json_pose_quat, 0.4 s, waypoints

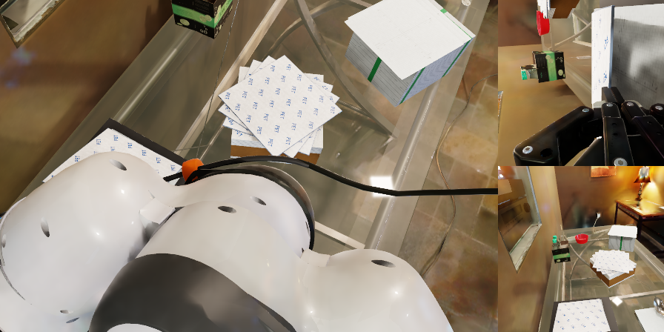R 421 435 93, 81 -47 -34, -29 17 -94, 3. Camera 151 201 801, 45 -6 -89, -3 -100 6
{"arm": {"position": [0.421, 0.435, 0.093], "rotation": [0.288, -0.409, 0.709, -0.497], "gripper": 0.003}}

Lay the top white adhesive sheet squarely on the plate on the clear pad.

{"arm": {"position": [0.422, 0.434, 0.082], "rotation": [0.286, -0.394, 0.704, -0.517], "gripper": 0.000}}
